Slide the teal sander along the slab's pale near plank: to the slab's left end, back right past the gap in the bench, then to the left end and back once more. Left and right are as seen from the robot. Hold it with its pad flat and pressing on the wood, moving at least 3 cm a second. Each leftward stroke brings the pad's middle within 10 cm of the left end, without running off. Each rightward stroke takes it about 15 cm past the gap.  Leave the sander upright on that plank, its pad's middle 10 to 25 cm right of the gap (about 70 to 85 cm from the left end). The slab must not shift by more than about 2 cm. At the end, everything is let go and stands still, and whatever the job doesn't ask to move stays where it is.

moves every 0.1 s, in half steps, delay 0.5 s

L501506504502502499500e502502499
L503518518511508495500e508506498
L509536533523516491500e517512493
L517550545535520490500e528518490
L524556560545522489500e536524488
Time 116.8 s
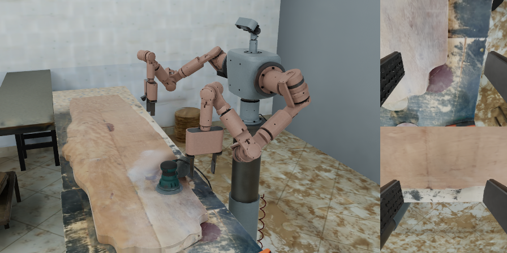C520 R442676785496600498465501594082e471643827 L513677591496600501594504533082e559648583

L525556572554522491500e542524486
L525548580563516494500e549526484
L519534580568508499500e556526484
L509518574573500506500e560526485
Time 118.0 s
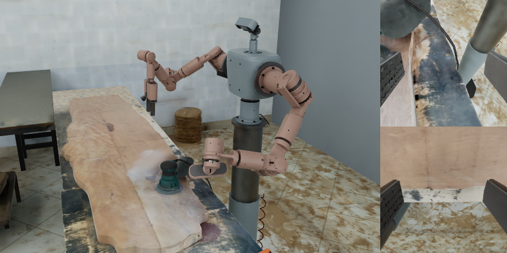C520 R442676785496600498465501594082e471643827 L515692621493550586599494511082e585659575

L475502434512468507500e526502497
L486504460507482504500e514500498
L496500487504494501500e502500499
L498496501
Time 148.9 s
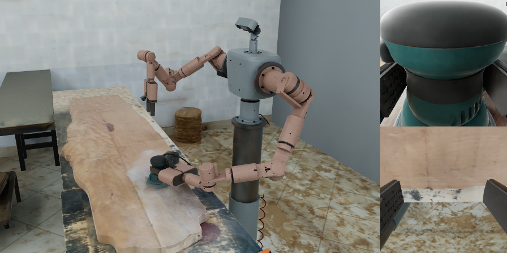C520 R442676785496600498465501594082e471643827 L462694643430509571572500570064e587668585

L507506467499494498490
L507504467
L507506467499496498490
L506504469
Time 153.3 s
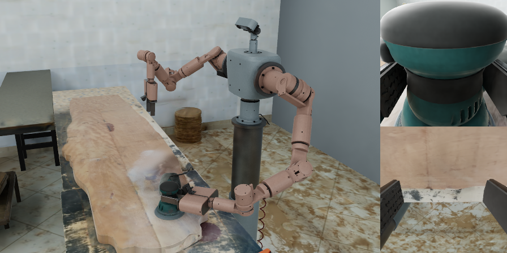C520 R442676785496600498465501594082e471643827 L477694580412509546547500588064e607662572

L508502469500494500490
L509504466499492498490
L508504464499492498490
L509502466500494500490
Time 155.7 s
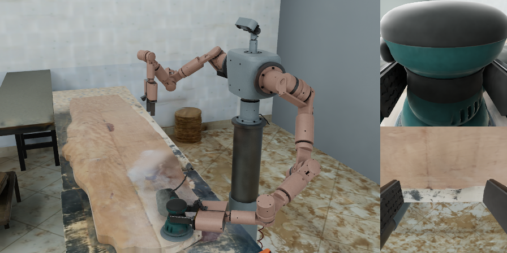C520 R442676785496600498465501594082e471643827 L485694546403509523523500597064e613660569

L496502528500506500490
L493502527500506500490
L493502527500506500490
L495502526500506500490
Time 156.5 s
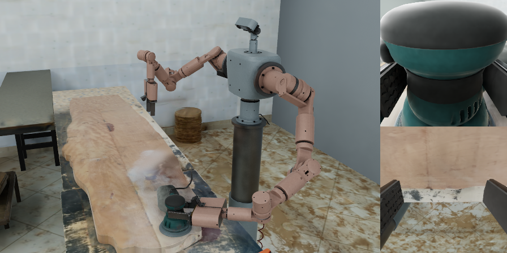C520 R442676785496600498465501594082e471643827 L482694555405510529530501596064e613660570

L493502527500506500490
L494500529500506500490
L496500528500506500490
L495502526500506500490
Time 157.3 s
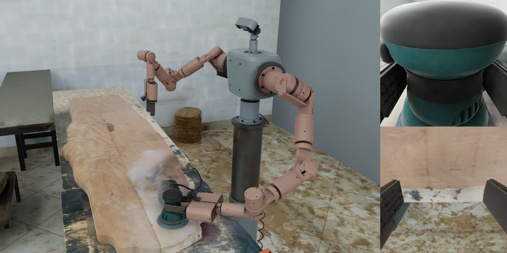C520 R442676785496600498465501594082e471643827 L480694566408510537537500593064e611661571

L496502528500508500490
L496500528500506500490
L494500529499506498490
L496502528
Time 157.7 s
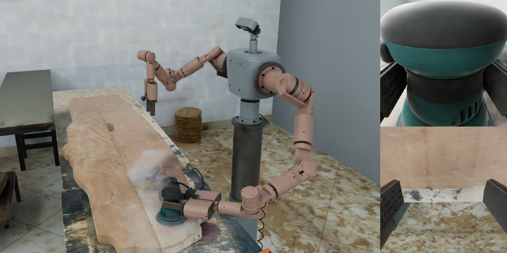C520 R442676785496600498465501594082e471643827 L479694572409510541541500591064e610662571

L495502526500506500490
L495502526500506500490
L493500527500506500490
L494500529
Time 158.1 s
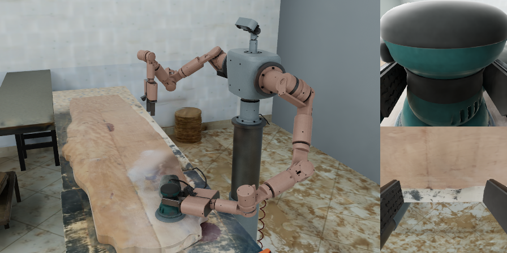C520 R442676785496600498465501594082e471643827 L477694578412510546546500589064e608662572

L494502529500504500490
L496502528500506500490
L495500526500506500490
L495500526500506500490
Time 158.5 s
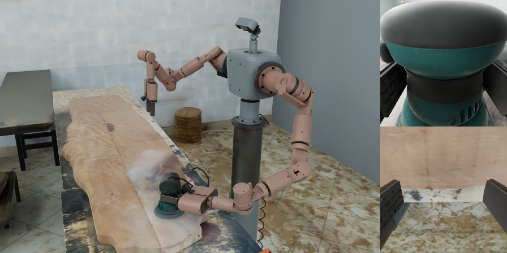C520 R442676785496600498465501594082e471643827 L476694584414510549550500587064e606663573

L493502527
L494502529500504500490
L496500528
L495500526500504500490
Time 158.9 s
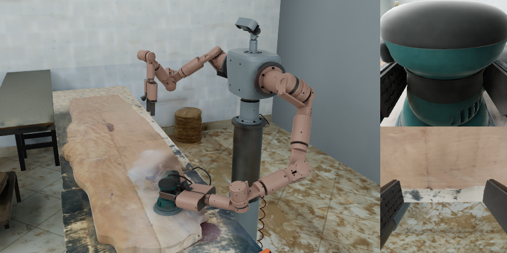C520 R442676785496600498465501594082e471643827 L475694589415510552552500585064e605663573

L496500528
L494500529500504500490
L494502529
L495502526500504500490
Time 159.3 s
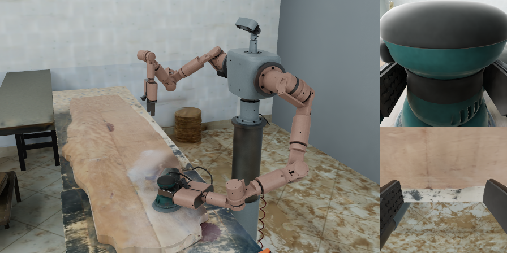C520 R442676785496600498465501594082e471643827 L473694596417510555555500584064e604664574

L495500526
L493502527500504500490
L494502529500506500490
L494500529
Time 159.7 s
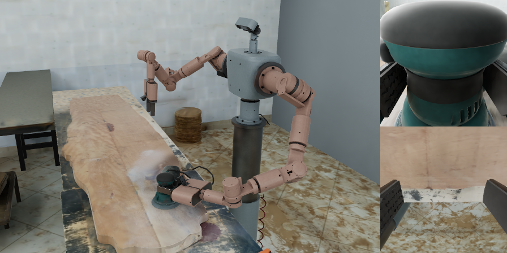C520 R442676785496600498465501594082e471643827 L472694601418510556557500582064e603665575

L496500528500504500490
L496502528
L493500527500504500490
L495500526
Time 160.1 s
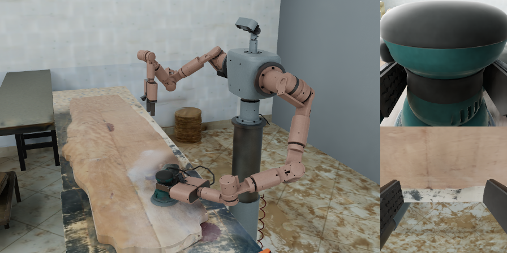C520 R442676785496600498465501594082e471643827 L470694607420510559560500580064e601665577

L495500526500504500490
L495502526
L493500527500504500490
L493500527
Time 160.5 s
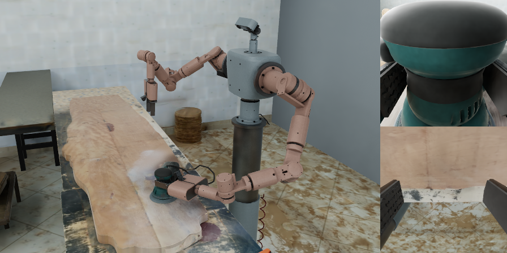C520 R442676785496600498465501594082e471643827 L469694613422510561562500579064e599666578

L494502529500504500490
L494500529
L494500529500504500490
L495502526
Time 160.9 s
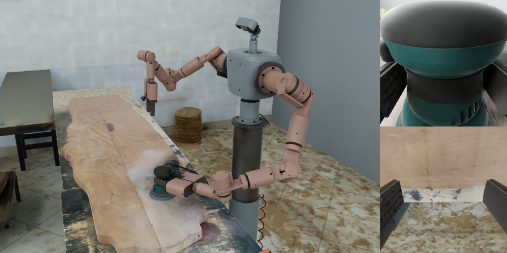C520 R442676785496600498465501594082e471643827 L468694619423510563564500577064e597667579

L495500524498504501490
L495500526
L494500529500504500490e489508513
L494500529
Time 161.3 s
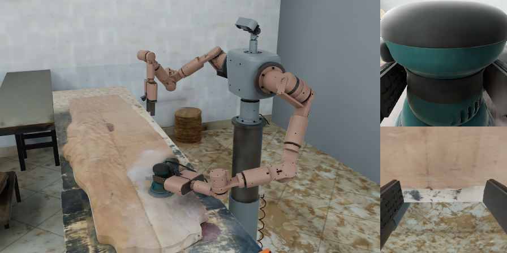C520 R442676785496600498465501594082e471643827 L466694625425510565565500576064e595667580

L494500529500504500490
L493500527
L493502527500504500490
L495502526
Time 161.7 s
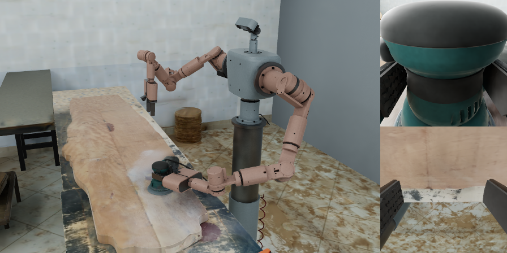C520 R442676785496600498465501594082e471643827 L465694629426510567567500574064e593668582

L495500526500504500490
L493500527
L494500529500504500490
L494500529
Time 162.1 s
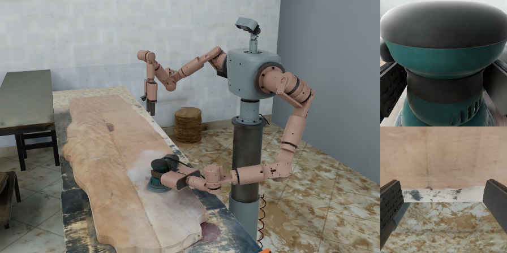C520 R442676785496600498465501594082e471643827 L464694635428510569569500572064e591669584

L494500529500504500490
L493502527
L493500527500504500490
L495500526
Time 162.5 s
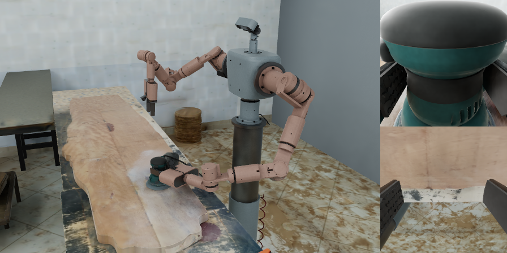C520 R442676785496600498465501594082e471643827 L462694641430510570571500571064e588669586

L495500526
L493502527
L493500527500502500490
L494502529
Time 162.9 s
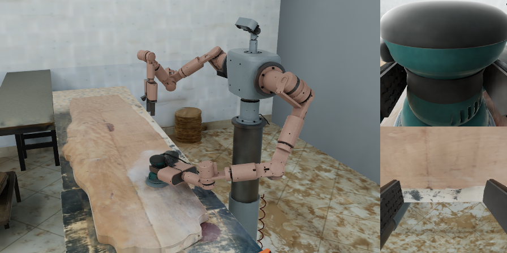C520 R442676785496600498465501594082e471643827 L461694648432510572573500569064e586669588

L494502529
L493500527
L494500529
L495500526
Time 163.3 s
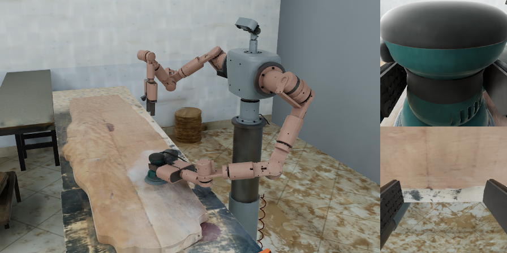C520 R442676785496600498465501594082e471643827 L459694653432510573573500568064e584670590

L495500526
L493500527
L493500527
L494500529
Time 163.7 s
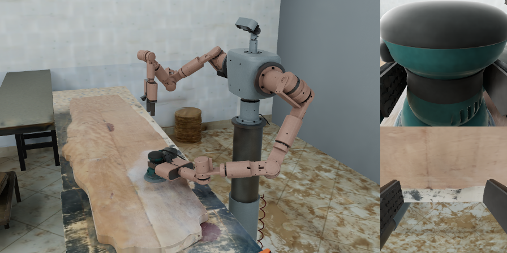C520 R442676785496600498465501594082e471643827 L458694659433510573574500568064e582671592

L494502529
L494502529
L494500529
L493500527
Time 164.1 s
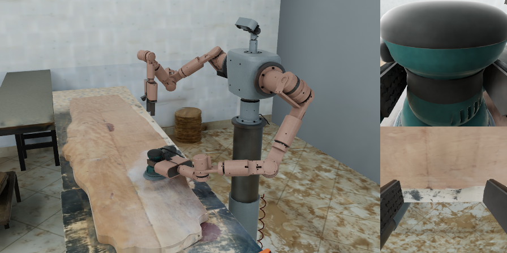C520 R442676785496600498465501594082e471643827 L456694664433510573574500568064e580671595

L493500527
L493500527
L494500529
L494500529
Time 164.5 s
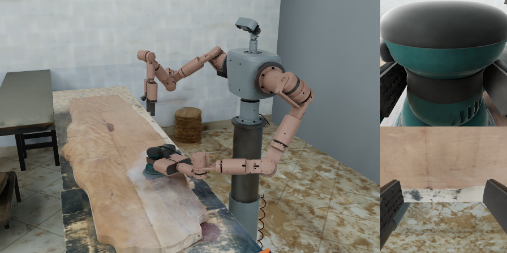C520 R442676785496600498465501594082e471643827 L455694670433510573574500568064e578672597

L493500527
L493500527
L494500529
L495502526
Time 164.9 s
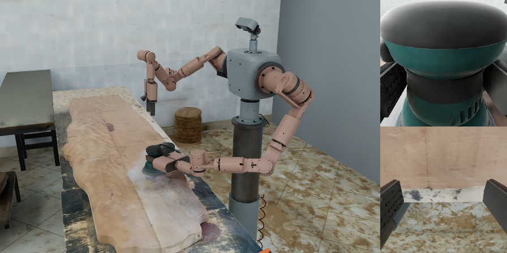C520 R442676785496600498465501594082e471643827 L454694675433510573574500568064e577672600

L495502526
L493500527
L494500529
L494500529
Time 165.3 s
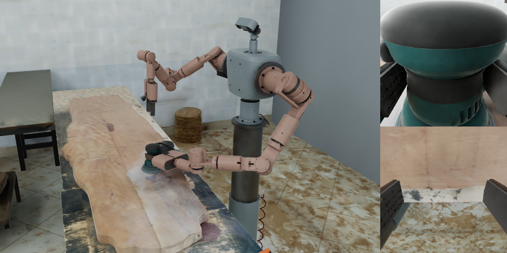C520 R442676785496600498465501594082e471643827 L452694681433510573574500567064e575672603

L494500529
L494500529
L494500529
L493500527
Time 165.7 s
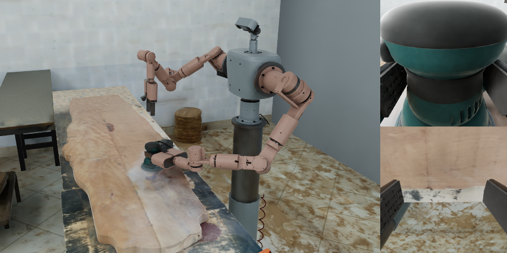C520 R442676785496600498465501594082e471643827 L451694687433510573574500568064e573672606

L493502525
L493500527
L494500529
L494500529
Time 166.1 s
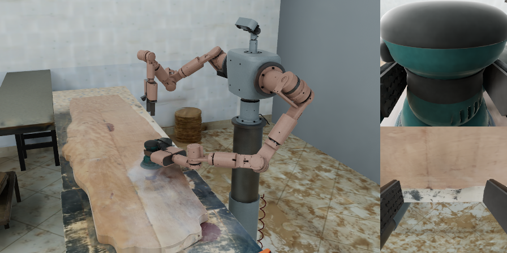C520 R442676785496600498465501594082e471643827 L450694693433510573574500568064e570672609

L494500529
L494500529
L492500529
L493500527
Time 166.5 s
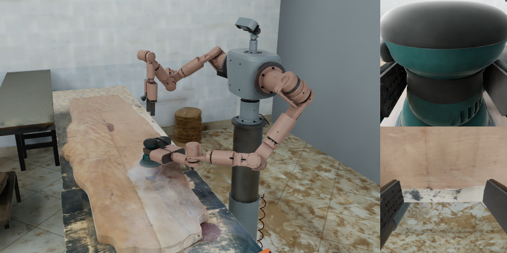C520 R442676785496600498465501594082e471643827 L448694698433510573574500568064e568672613

L495500526
L495500526
L495500524
L494500523
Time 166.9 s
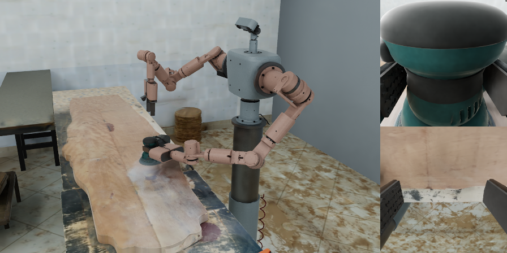C520 R442676785496600498465501594082e471643827 L447694704433510573574500568064e566672617

L495500520
L497500518
L497500518
L496500516
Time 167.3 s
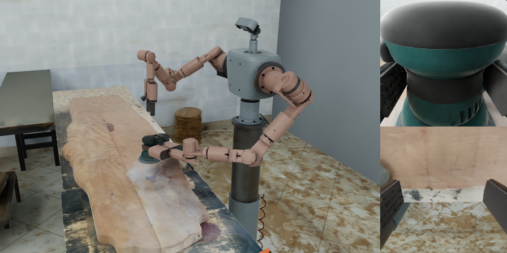C520 R442676785496600498465501594082e471643827 L445694710433510573574500568064e564672621

L498500513
L497500511
L497500511
L499500511
